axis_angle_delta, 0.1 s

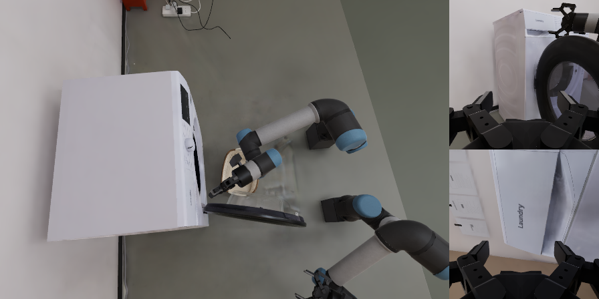R 762 151 791, 90 42 14, 15 1 -99, 85. L 453 515 616, 83 -56 -3, -56 -83 0, 85. Camera 728 265 1712, -3 -29 -96, -99 11 0

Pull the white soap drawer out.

right position: 2.2 -0.1 -0.1; rotation: -0.77 0.20 0.60 0.1; gripper: 8.5
left position: 0.0 0.0 0.0; rotation: -0.59 0.79 -0.13 0.1
